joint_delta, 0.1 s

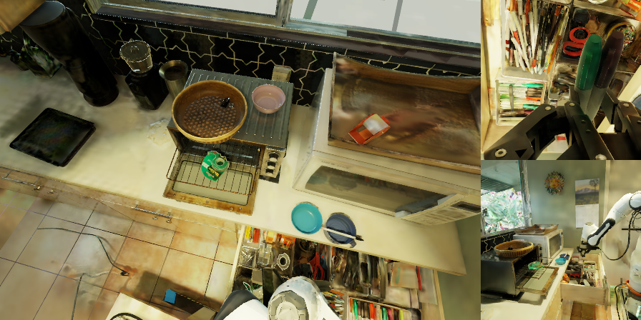R joints -10 -12 -29 -147 -32 156 59, 407 -329 110, 21 -33 -92, 94 33 10, 30. Camera 362 -122 882, 43 16 -89, 34 -94 0

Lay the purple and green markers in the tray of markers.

R489676453628663555337471
